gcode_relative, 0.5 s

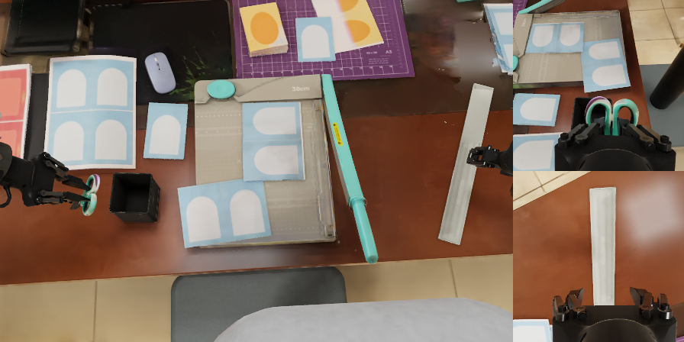R 409 -490 130, 24 -10 -96, 37 93 0, 71. L 358 312 235, -5 -53 -84, -100 6 2, 19. Camera 111 10 1088, 31 -2 -95, -5 -100 0

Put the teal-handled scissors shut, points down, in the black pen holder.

T1 G91 G1 X0.0 Y0.0 Z0.0 A0.0 B0.0 C0.0 S70.5
T2 G91 G1 X19.6 Y-49.5 Z31.6 A-17.9 B2.5 C-0.7 S0.0
